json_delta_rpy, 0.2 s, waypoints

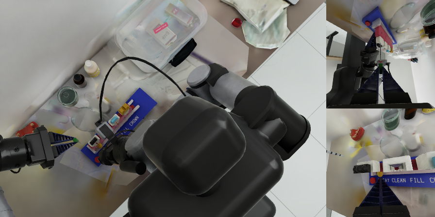R 288 124 54, 52 31 -80, 3 -94 -34, 3. L 342 170 214, -35 -71 -62, 90 -44 0, 11. Camera 55 67 1439, 14 -13 -98, -69 -72 0

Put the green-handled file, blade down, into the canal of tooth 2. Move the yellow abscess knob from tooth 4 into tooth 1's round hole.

{"right": {"position": {"x": 1.2, "y": 0.5, "z": 0.8}, "rotation": {"roll": 0.0, "pitch": 0.3, "yaw": -0.3}, "grip": 0.02}, "left": {"position": {"x": 0.8, "y": 0.3, "z": 0.0}, "rotation": {"roll": 0.0, "pitch": -0.2, "yaw": 0.2}, "grip": 0.04}}
